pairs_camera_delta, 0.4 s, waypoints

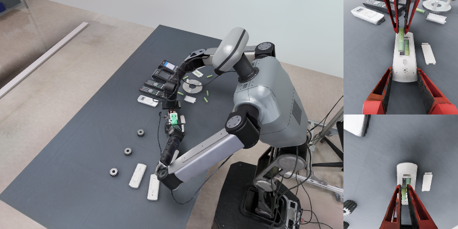R -4 -12 1461, -2 57 82, 100 -7 7, 9. L 10 69 1449, -7 -17 98, 100 -6 6, 49. Camera 1167, 0 -64 -76

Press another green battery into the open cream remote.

R: position x=+1 y=+3 z=+7 rotation rx=-0.5 ry=+0.3 rz=+0.0 grip=-9 | L: position x=-1 y=+3 z=+0 rotation rx=-0.3 ry=-0.2 rz=-0.2 grip=-43
